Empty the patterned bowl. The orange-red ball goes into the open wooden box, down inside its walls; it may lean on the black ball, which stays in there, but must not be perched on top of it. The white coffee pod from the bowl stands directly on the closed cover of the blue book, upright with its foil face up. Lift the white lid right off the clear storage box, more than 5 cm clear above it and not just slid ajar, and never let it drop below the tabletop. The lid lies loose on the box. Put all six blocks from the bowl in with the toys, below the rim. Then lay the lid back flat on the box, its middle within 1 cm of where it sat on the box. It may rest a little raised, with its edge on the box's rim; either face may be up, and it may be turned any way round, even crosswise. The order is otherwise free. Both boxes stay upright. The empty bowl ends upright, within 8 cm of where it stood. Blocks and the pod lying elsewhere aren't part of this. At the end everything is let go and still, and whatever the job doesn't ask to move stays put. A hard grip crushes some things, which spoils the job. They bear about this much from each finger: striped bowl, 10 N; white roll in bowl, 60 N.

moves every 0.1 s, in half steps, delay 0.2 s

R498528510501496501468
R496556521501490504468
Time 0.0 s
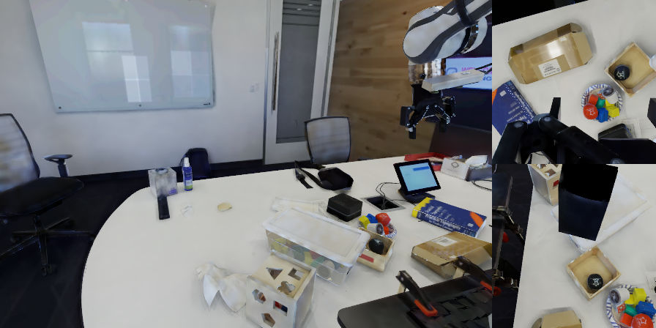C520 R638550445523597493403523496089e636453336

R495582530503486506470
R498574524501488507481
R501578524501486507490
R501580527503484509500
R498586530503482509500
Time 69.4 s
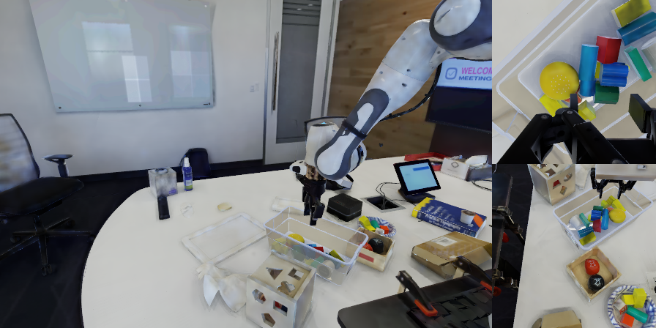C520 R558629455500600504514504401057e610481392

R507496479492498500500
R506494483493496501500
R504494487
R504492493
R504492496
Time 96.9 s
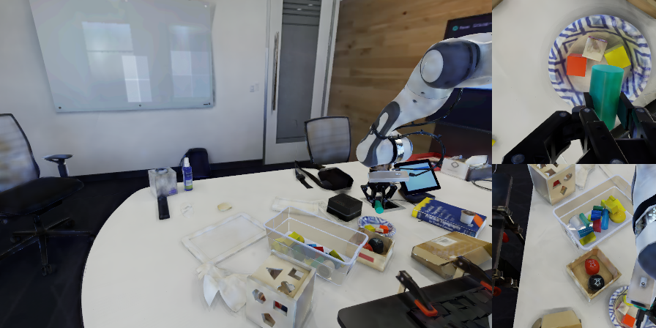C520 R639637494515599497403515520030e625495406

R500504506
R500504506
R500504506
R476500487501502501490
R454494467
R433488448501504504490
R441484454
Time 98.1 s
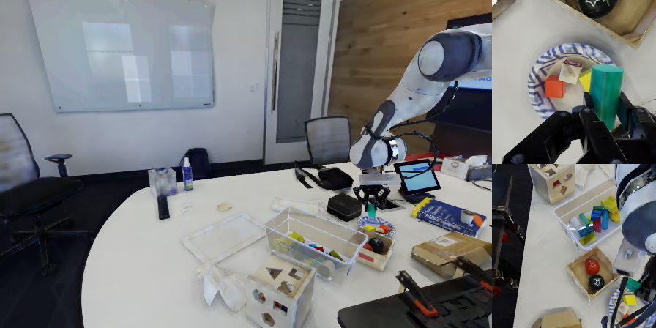C520 R626636485514599496404514523030e619490402

R441470440504504507490
R433468434504506507490
R444472446504504507490
R440470444504504507490
R435470443504504507490
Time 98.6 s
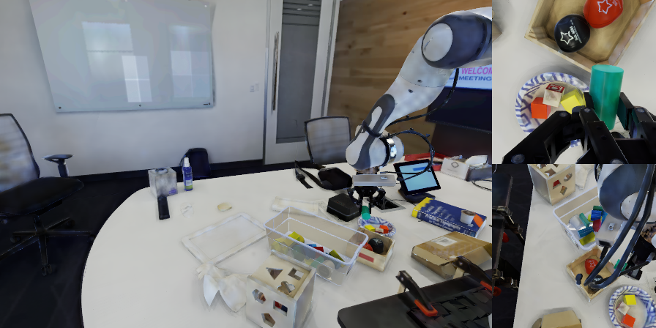C520 R616633475513599496404513525030e616484397

R428468436506506509490
R441472449506504509490
R440474444506506509490
R437474441504506507490
R428476436504506510490
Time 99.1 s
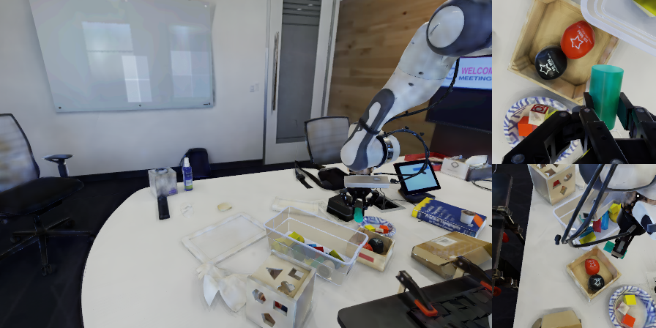C520 R605630466511599497404512527030e612479391

R441478449504506507490
R438480449504506510490
R435482446504506510490
R428486439504506510490
R442486450504506507490
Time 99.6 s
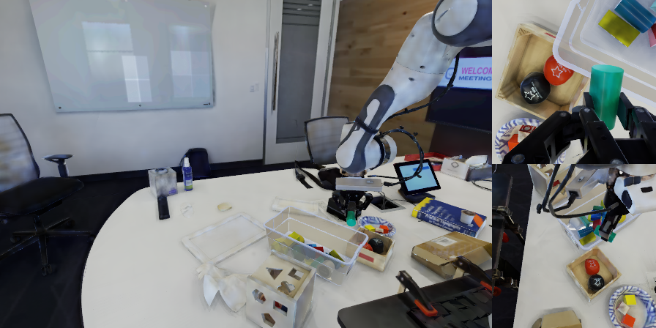C520 R594629456510599497405510529030e609476386

R441496449506506509490
R438504449504508510490
R445508453504508510490
R459534467503506509490
R475558483504506507490
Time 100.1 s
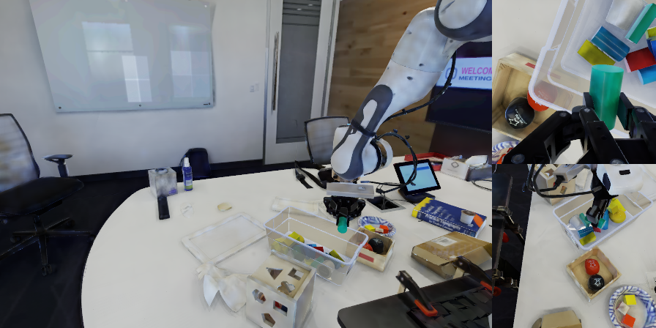C520 R583630447508600497405508531030e605475383

R486578494504506507490
R493596501504506507490
R491604506503506506490
R490588513503504506490
R487574518503504506490
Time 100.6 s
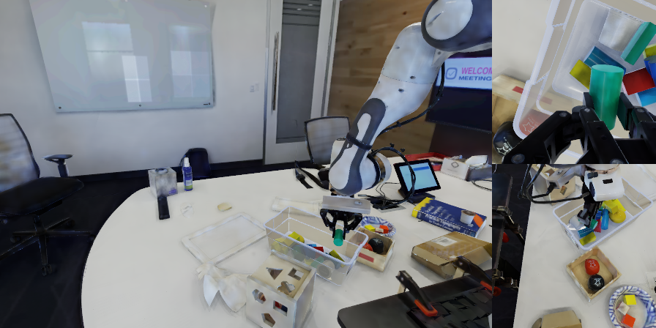C520 R581642442506600498406506533030e602481387

R486562520503502506490
R484540518503502506490
R486524517503502506490
R486510517503502506515
R487504515503504506515
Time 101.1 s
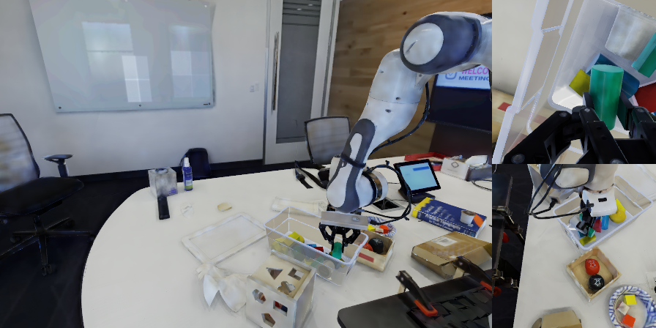C520 R582653442506600498406507533030e599489393

R487502513503504506515
R490502510503502506509
R497474506
R500444503
R504412501
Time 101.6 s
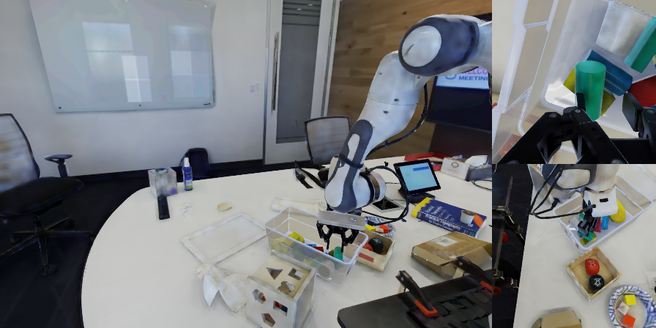C520 R580652445504600499407504536045e599488392

R508384500500496503500
R520366492499496504500e563396433
R531356486496498504500
R531388478494498503500
R527424471494496500500
